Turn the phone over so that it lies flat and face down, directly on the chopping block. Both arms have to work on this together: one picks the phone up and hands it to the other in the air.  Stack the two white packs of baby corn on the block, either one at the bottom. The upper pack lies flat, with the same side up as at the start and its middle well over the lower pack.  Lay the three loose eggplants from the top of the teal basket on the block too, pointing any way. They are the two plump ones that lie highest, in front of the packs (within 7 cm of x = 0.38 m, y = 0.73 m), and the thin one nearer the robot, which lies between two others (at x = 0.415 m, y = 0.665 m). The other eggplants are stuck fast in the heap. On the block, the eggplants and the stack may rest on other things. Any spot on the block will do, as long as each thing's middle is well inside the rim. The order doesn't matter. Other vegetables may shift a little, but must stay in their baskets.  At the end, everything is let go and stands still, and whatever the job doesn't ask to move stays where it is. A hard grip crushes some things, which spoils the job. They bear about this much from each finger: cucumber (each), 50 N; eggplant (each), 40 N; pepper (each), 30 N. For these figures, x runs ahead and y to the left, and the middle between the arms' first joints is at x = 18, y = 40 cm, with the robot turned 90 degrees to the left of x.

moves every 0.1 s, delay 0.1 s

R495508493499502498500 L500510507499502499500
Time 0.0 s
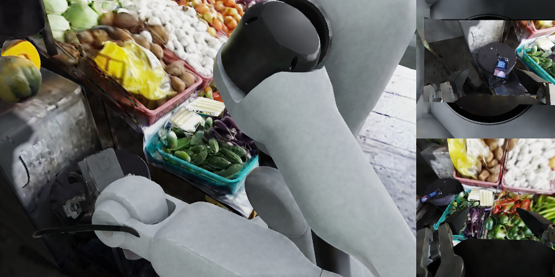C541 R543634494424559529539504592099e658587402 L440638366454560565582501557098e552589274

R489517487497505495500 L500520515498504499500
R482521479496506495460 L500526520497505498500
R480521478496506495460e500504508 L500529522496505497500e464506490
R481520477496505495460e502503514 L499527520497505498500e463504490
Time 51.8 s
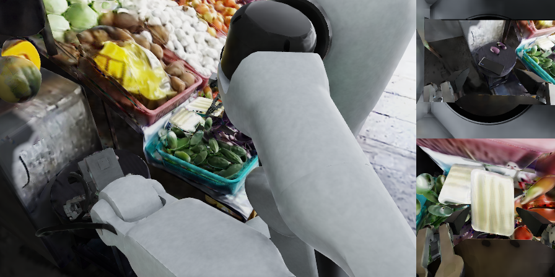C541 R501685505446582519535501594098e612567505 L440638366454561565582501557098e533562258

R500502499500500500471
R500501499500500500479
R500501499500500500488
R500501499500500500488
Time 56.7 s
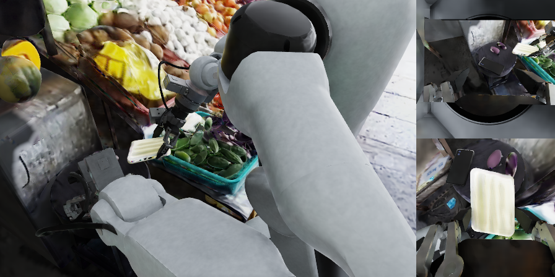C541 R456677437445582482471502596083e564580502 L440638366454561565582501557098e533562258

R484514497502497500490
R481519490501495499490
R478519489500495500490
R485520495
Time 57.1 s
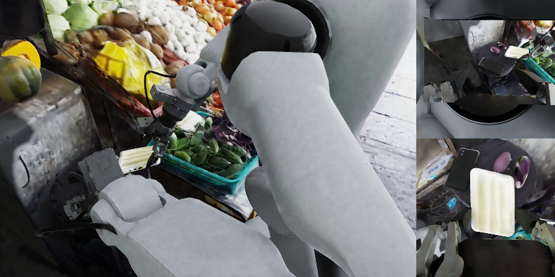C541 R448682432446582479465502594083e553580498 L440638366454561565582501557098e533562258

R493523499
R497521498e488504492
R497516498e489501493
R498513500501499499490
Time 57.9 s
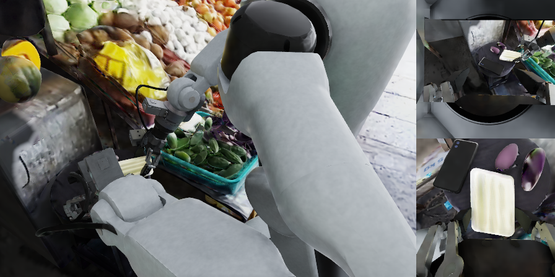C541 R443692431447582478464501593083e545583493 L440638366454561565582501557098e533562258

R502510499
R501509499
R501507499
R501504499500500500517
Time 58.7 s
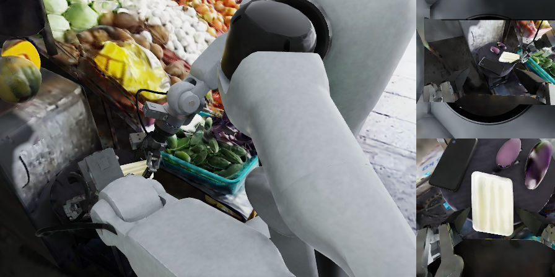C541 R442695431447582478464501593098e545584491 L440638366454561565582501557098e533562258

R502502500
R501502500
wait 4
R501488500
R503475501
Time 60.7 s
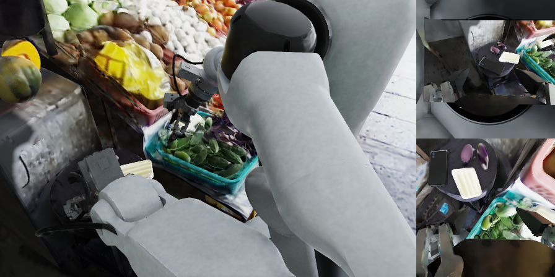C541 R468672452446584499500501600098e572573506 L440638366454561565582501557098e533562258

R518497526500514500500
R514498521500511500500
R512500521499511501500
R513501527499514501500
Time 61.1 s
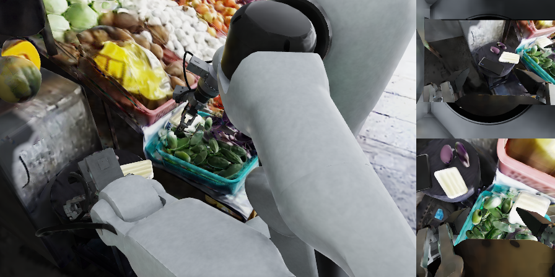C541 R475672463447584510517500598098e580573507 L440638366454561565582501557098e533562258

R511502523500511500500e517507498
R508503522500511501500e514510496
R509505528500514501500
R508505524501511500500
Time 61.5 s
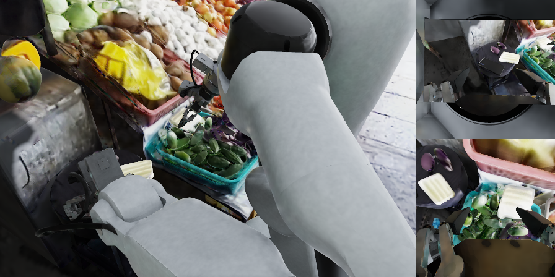C541 R479673472448583518534501594098e587576507 L440638366454561565582501557098e533562258

R505504521501509501500
R504505520500510501500
R505506520500509500500
R502504515500507500500
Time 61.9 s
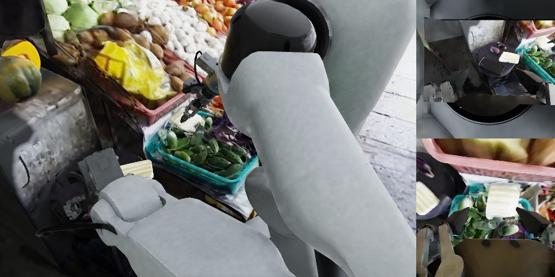C541 R482676482451583528550500587098e589577506 L440638366454561565582501557098e533562258

R502502511500505500500e505506497
R501501509500504501500e505506497
R501501508500504501500
R501502509500504500500
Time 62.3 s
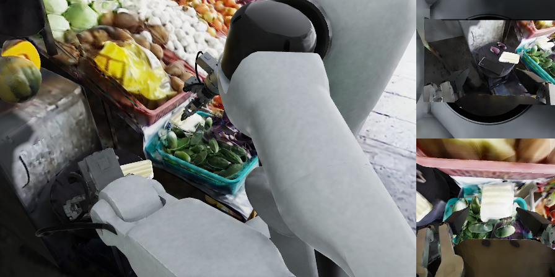C541 R483677486453583531556501583098e590579505 L440638366454561565582501557098e533562258

R501501508500503500500
R501501507500503501500
R501501507500503501500
R501501506501503500500
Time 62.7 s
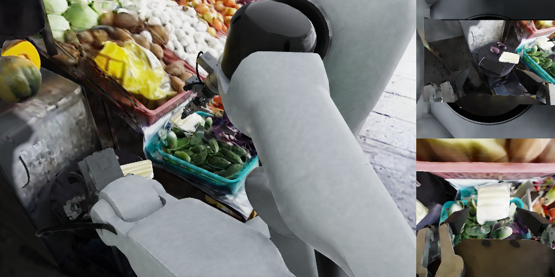C541 R483678489453582533559501581098e591579505 L440638366454561565582501557098e533562258

R500500504
hold
hold
hold
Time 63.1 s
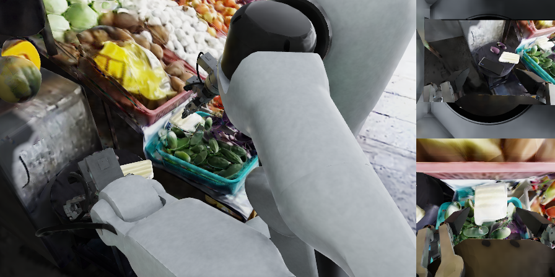C541 R484678490454582535561500579098e590580504 L440638366454561565582501557098e533562258

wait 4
R492507505
R485515510
R482522515
R483526517
R490523511
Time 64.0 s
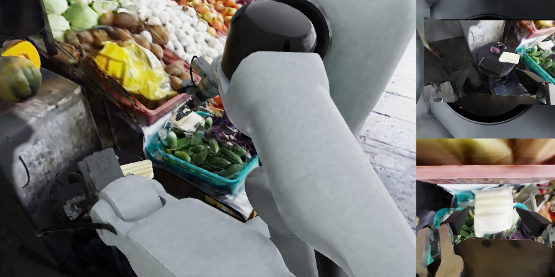C541 R477684494454582534561501579098e586583503 L440638366454561565582501557098e533562258

R498519506
R501512501e501509495
R503507500e503507496
R501503500499500500478
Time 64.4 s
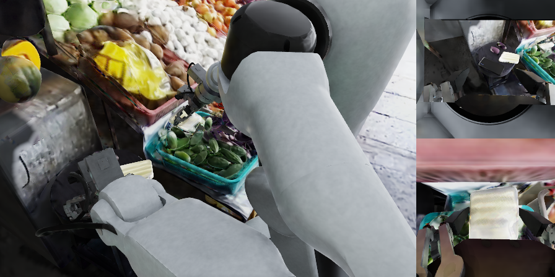C541 R476691496454582535561500579098e583586502 L440638366454561565582501557098e533562258

R499501501500500500478
R500500501500500500484
R501501500500500499486
R501501500500500499486
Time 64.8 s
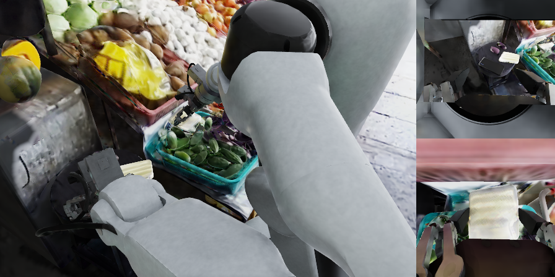C541 R476691496454582534561501579091e584587501 L440638366454561565582501557098e533562258

R501500501500500500486
R504490498
R508479494
R510465488
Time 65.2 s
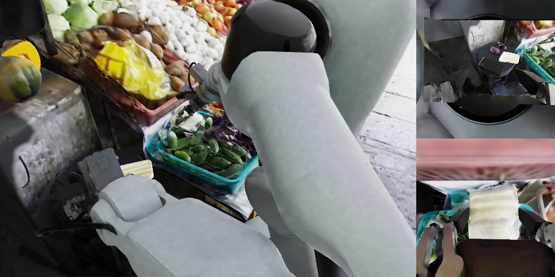C541 R478689496455582535562500579091e585586502 L440638366454561565582501557098e533562258

R511456484
R510460484
R507467486e516496501
R503482492e510501498
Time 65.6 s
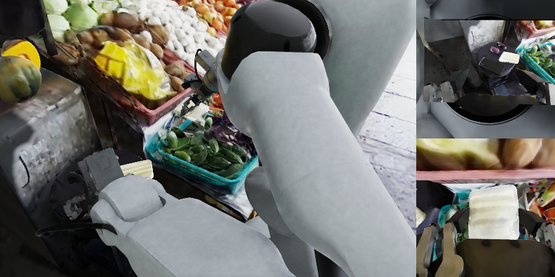C541 R483675491455582535561500579091e591581504 L440638366454561565582501557098e533562258

R499493496
R500498499
R499498499
R499498500
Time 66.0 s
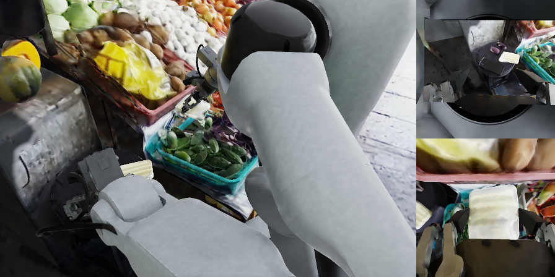C541 R484673490455582534561501579091e593581504 L440638366454561565582501557098e533562258

R499498500
R499498499
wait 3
R498499491500496500490
R497497481500492500490
R496496470500487500490
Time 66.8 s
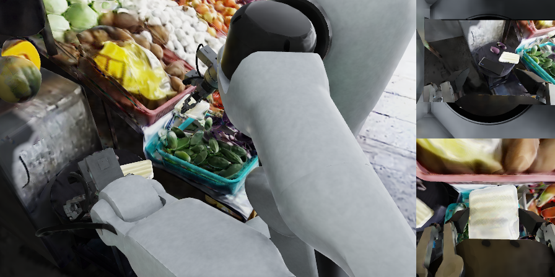C541 R483672488453582533558501581091e593581504 L440638366454561565582501557098e533562258

R495496465500485500490
R498497475499490500490
R495498475499489500490
R492497470500486500490e497506498
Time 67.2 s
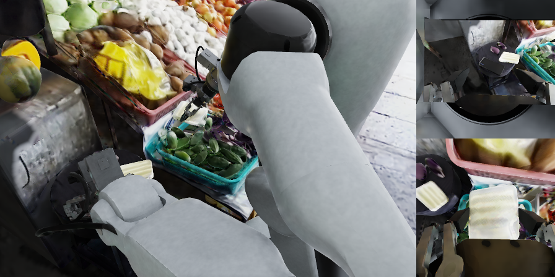C541 R481670476448582524543501590091e593580504 L440638366454561565582501557098e533562258

R494498474500489500490e497507497
R492499473499490500490
R488500469500487500490
R489500473500489500490
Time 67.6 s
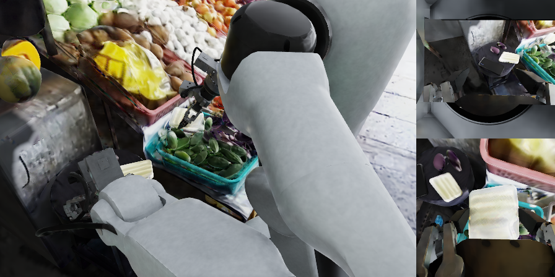C541 R478669464445582514526501597091e590582504 L440638366454561565582501557098e533562258

R487502476500490500490
R482503475500488500490
R482503474500488500490
R480505478500490500490
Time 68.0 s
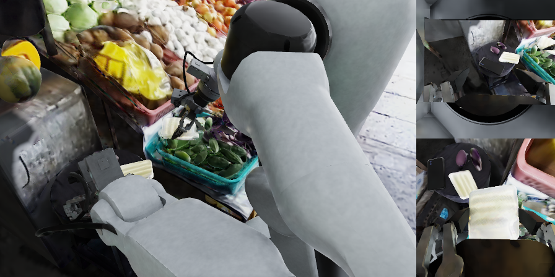C541 R471670453443582504509501600091e583583503 L440638366454561565582501557098e533562258

R477507478500490499490
R475507479501490499490
R472508482501492500490
R471510483500492500490e463493496
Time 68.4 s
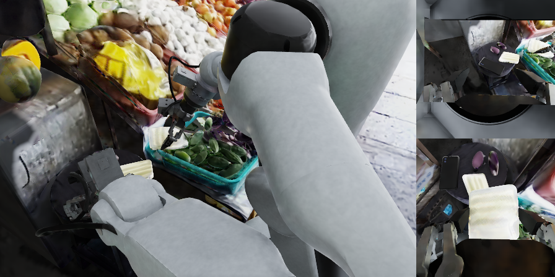C541 R462672442443582495494501600091e572585501 L440638366454561565582501557098e533562258

R472510485500493500490e463490496
R471510489501493500490
R471511486501493500490
R471511488501493500490
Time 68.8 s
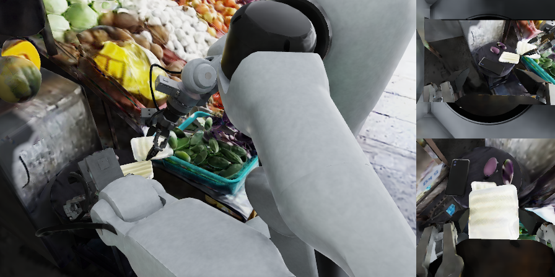C541 R450675434444582488482502598091e558583498 L440638366454561565582501557098e533562258

R472514488500494500490e466493488
R473517491501495499490e466493487
R478516493502495499490
R485517498
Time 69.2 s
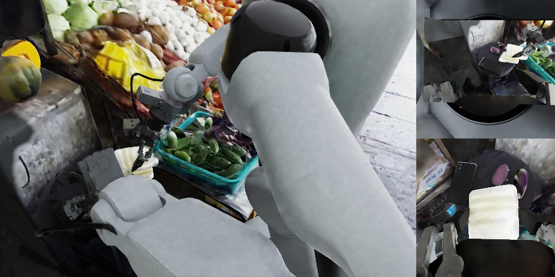C541 R439680428445582483473502596091e545582493 L440638366454561565582501557098e533562258

R491519501
R495518501
R497515499e492500494
R497511500e492498496
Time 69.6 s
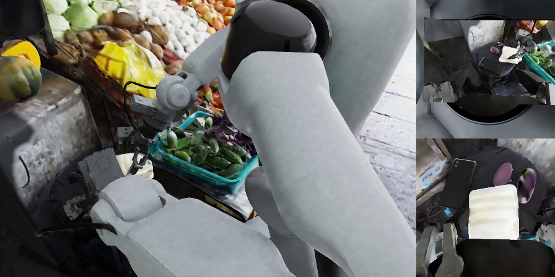C541 R435686427445582483472501596091e541584489 L440638366454561565582501557098e533562258

R498507501
R498505502
R499506501
R500508500
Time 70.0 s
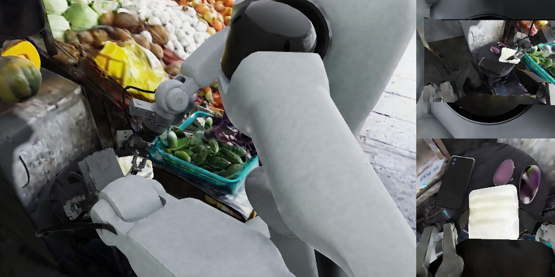C541 R434689427445582483472501596091e539584488 L440638366454561565582501557098e533562258

R500509499
R500508499
R500504500500500500514
R501502500500500500509
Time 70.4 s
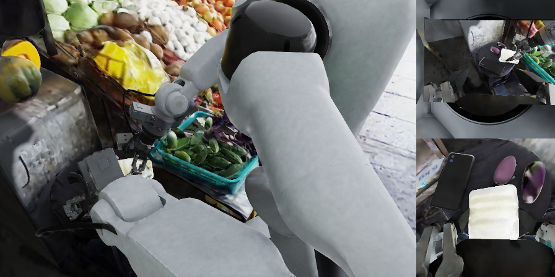C541 R434692427445582483472501596091e539585487 L440638366454561565582501557098e533562258

R500501500499500500507
hold
R501501502
R501501501
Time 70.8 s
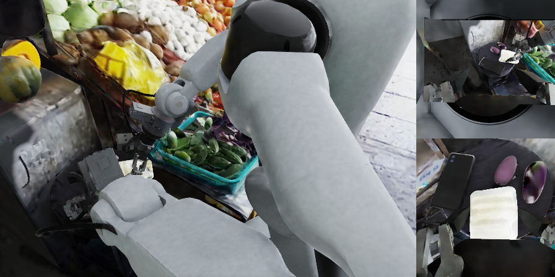C541 R434692427445582483472501596098e539585487 L440638366454561565582501557098e533562258

hold
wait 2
R501487500
R503474501
R510461506500501501500
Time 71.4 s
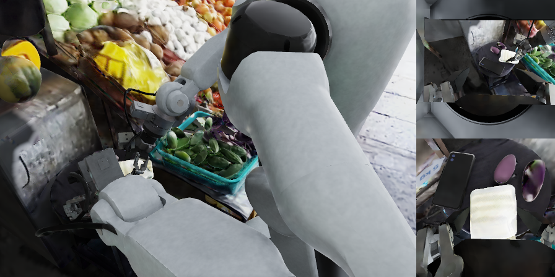C541 R435689427446582483472502596098e540584488 L440638366454561565582501557098e533562258

R518455510500503500500
R526468513500505499460
R526479513500505500460
R531488514500505499460
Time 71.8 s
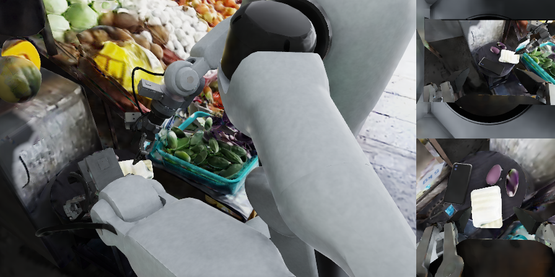C541 R443676433445583487478501598080e547578496 L440638366454561565582501557098e533562258

R519492507499503500467e511487510
R518492506499503500479e510486510
R525491514501505499489
R531491517500506499500
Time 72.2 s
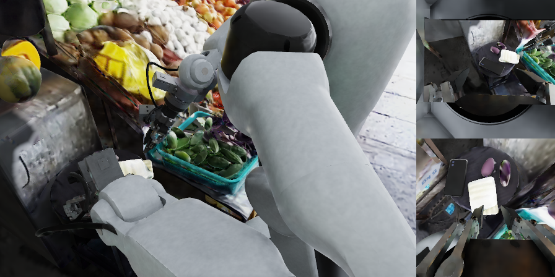C541 R452673439445583491485501599038e555574501 L440638366454561565582501557098e533562258

R519493507
R520495508500503500500
R526494512500505500500
R533495515500506499500
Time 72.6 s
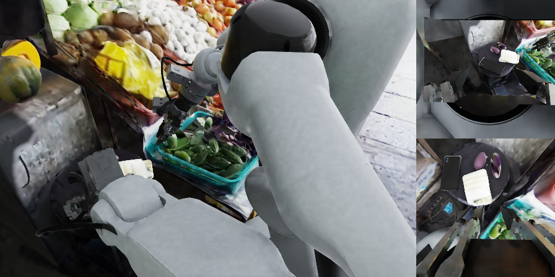C541 R462670445445583495492501600037e564572505 L440638366454561565582501557098e533562258

R522496506500503499500
R522497505499503499500
R528496510500504500500
R535498514500505499500
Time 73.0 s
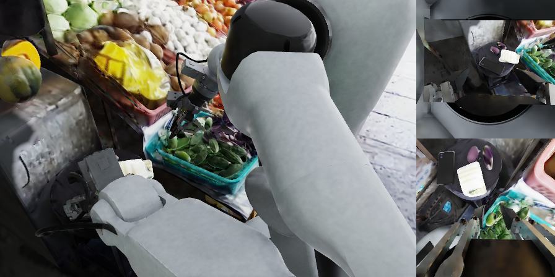C541 R472669450446584499499501600037e574570508 L440638366454561565582501557098e533562258

R522498505499503499500
R521498505500503500500
R528498509500505501500
R536501511500505500500
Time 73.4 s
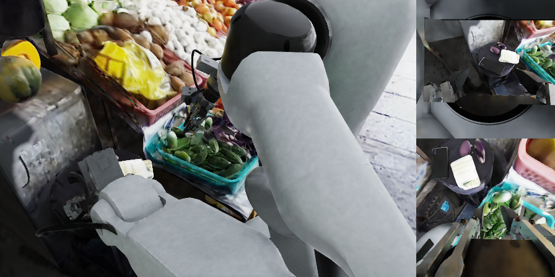C541 R483668454446584502505501600037e584568509 L440638366454561565582501557098e533562258

R523500504
R522500504500503500500
R528500508500504500500
R537504509499505499500e540497495
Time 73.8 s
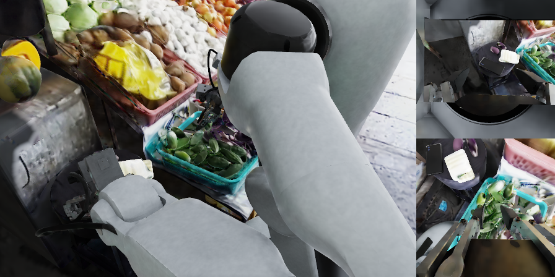C541 R493668458445584506511500599037e595566509 L440638366454561565582501557098e533562258

R523501504499503500500e527500495
R522501504500503501500
R526500507500504502500
R538506507499505499500
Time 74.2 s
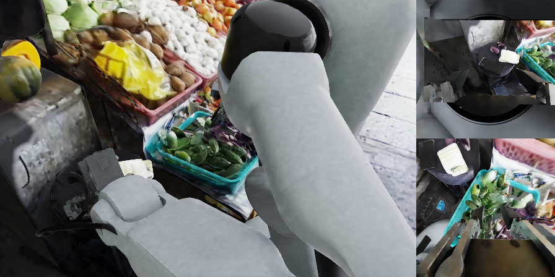C541 R502668461445583508515500599037e605565507 L440638366454561565582501557098e533562258

R523503503
R523503503500502500500
R528502506500504501500
R538506507500505500500
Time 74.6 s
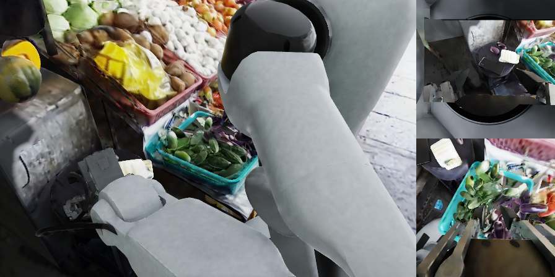C541 R513669464445583511520500598037e615561505 L440638366454561565582501557098e533562258

R522503503e522494491
R524504503499503499500e521493490
R524501507500503501500
R526503507500503500500
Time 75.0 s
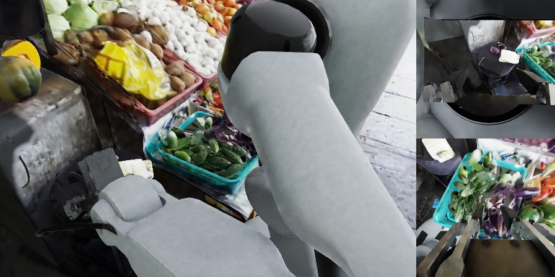C541 R526671467445582515526501596037e626557501 L440638366454561565582501557098e533562258

R522503504499503500500
R513501502
R512502502500501500500
R510501502500501500500
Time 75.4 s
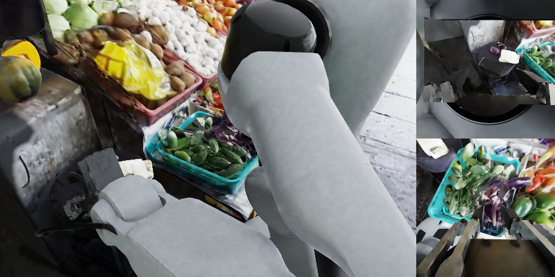C541 R534672469445582516530501595037e632553498 L440638366454561565582501557098e533562258

R511502502
R508501502500501500500
R508501502
R507501502500501500500
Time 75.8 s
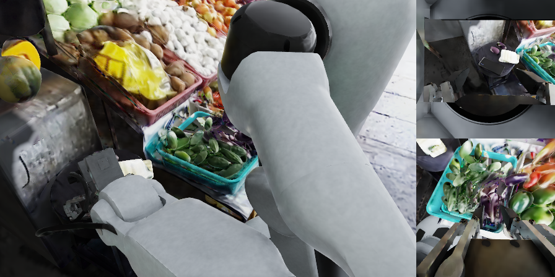C541 R537672470446582517531501595037e634551497 L440638366454561565582501557098e533562258

R507502502
R507502501501501500500
R505501501
R502501500
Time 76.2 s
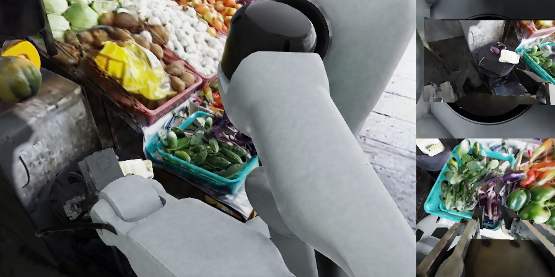C541 R540673471446582518533501595037e635550496 L440638366454561565582501557098e533562258

hold
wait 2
R499510500500503500500
R498520500500506500500
R496525500499504499500
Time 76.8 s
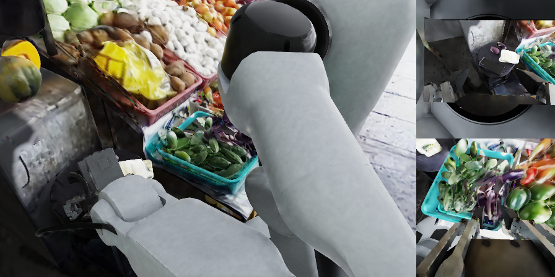C541 R539675471446582520536501593037e633553497 L440638366454561565582501557098e533562258

R494525502500503499500
R492521506
R491518505
R493510505
